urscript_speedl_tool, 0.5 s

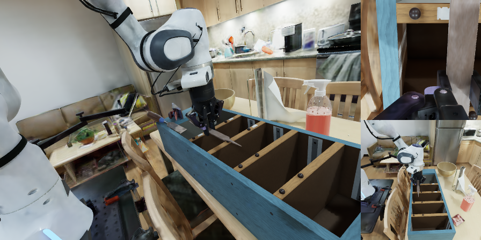R 31 274 515, 0 100 2, 87 -2 49, 22. Camera 483, -9 39 92, 97 24 0

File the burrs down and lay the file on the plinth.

speedl(in_tool([0.019, -0.001, 0.058, 0.01, 0.01, 0.00]), a=5)
rq_move(255)
